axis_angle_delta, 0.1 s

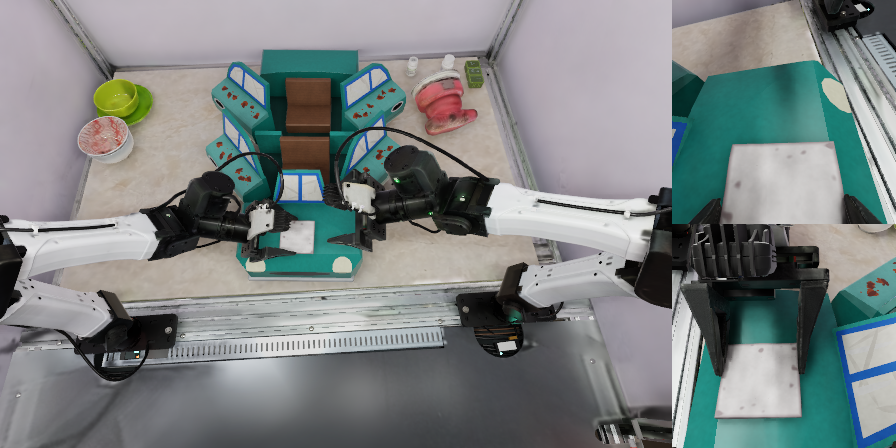R 156 -46 202, 15 84 -51, 99 -9 15, 92. L 154 47 127, -1 -87 -50, -98 9 -15, 69. Camera -150 -26 829, 42 -3 -91, -7 -100 0

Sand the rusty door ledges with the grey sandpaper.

right position: 6.0 4.2 3.0; rotation: 0.17 0.44 -0.88 16.5; gripper: 7.8
left position: -0.3 2.2 5.4; rotation: 0.54 0.84 -0.07 1.1; gripper: 5.6
